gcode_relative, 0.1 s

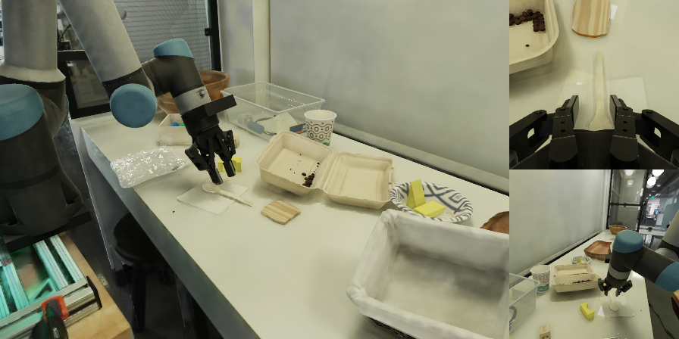R 351 -114 55, 8 -41 -91, -98 -19 0, 37. Camera -61 -685 417, 59 67 -45, 74 -68 -3

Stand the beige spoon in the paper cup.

G91 G1 X0.0 Y0.0 Z0.0 A0.0 B0.0 C0.0 S37.0
